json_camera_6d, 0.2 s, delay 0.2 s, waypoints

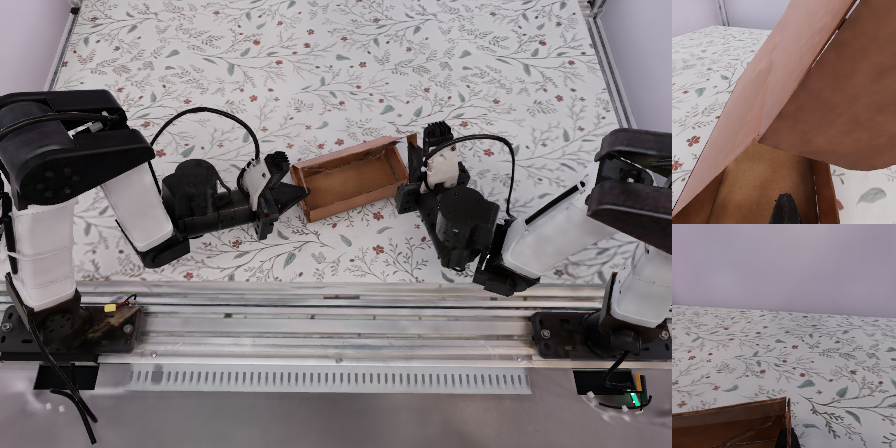R 118 -114 748, -26 -83 49, 96 -22 15, 0. L -54 -50 790, 90 -23 37, 38 83 -41, 0. Camera 750, 2 -45 -90
{"right": {"position": [0.118, -0.114, 0.748], "rotation": [0.017, -0.512, -0.859, 0.964, -0.219, 0.150], "gripper": 0.000}, "left": {"position": [-0.054, -0.050, 0.790], "rotation": [0.216, -0.506, -0.835, 0.379, 0.832, -0.406], "gripper": 0.000}}

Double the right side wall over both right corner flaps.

{"right": {"position": [0.118, -0.114, 0.750], "rotation": [0.015, -0.522, -0.853, 0.965, -0.215, 0.148], "gripper": 0.000}, "left": {"position": [-0.057, -0.057, 0.779], "rotation": [0.216, -0.506, -0.835, 0.379, 0.832, -0.406], "gripper": 0.000}}
